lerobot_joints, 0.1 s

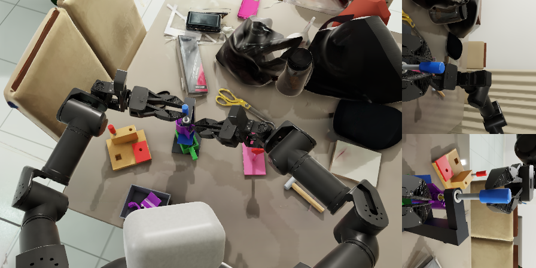R joints -60 -47 73 -93 -54 14 29, 537 -9 133, 29 85 -44, 95 -32 1, 4. L joints -50 30 -38 -69 37 9 -77, 538 28 238, -7 -99 -14, -100 7 0, 19. Camera 32 -48 1164, 42 2 -91, 7 -100 1
{"right_j1.pos": -60.0, "right_j2.pos": -46.8, "right_j3.pos": 72.8, "right_j4.pos": -92.5, "right_j5.pos": -53.8, "right_j6.pos": 13.6, "right_j7.pos": 29.3, "right_grip.pos": 4, "left_j1.pos": -50.1, "left_j2.pos": 30.3, "left_j3.pos": -37.6, "left_j4.pos": -68.5, "left_j5.pos": 37.0, "left_j6.pos": 8.6, "left_j7.pos": -76.7, "left_grip.pos": 20}

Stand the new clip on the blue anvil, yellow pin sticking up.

{"right_j1.pos": -60.0, "right_j2.pos": -46.8, "right_j3.pos": 72.8, "right_j4.pos": -92.5, "right_j5.pos": -53.8, "right_j6.pos": 13.6, "right_j7.pos": 29.3, "right_grip.pos": 0, "left_j1.pos": -49.5, "left_j2.pos": 29.7, "left_j3.pos": -37.9, "left_j4.pos": -67.0, "left_j5.pos": 36.4, "left_j6.pos": 7.1, "left_j7.pos": -77.1, "left_grip.pos": 0}
